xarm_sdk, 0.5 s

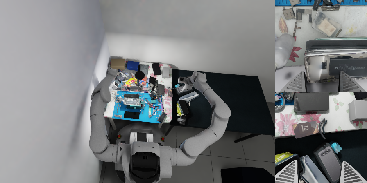R 662 -357 157, 30 6 -95, 94 -17 29, 80. L 593 394 79, -8 38 -92, -99 5 11, 63. Camera -100 38 1399, 48 2 -87, 5 -100 1
right.set_servo_cartesian([661.9, -356.9, 156.9, 163.0, -6.4, 81.4])
right.set_gripper_position(569)
left.set_servo_cartesian([593.2, 393.7, 78.7, 173.1, 21.8, -95.5])
left.set_gripper_position(444)

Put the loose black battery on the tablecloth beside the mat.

right.set_servo_cartesian([662.1, -356.7, 157.1, 162.9, -6.4, 81.6])
right.set_gripper_position(578)
left.set_servo_cartesian([561.1, 393.7, 87.2, 175.4, 22.2, -94.6])
left.set_gripper_position(634)
